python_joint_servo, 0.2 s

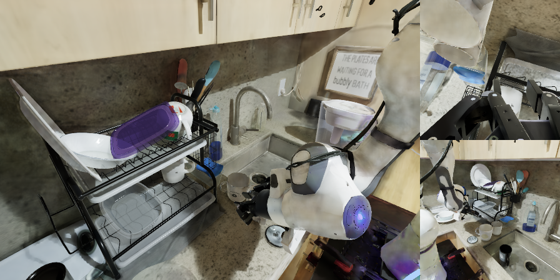R joints 5 1 32 -152 -103 138 124, 442 199 147, 76 -23 -61, 5 95 -30, 36. Camera 221 597 638, 57 -64 -52, -75 -66 -1
arm.servo_j([0.093, 0.022, 0.554, -2.657, -1.800, 2.410, 2.159])
arm.gripper.move(0.036)

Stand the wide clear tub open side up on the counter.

arm.servo_j([0.114, 0.135, 0.567, -2.547, -1.763, 2.385, 1.950])
arm.gripper.move(0.041)
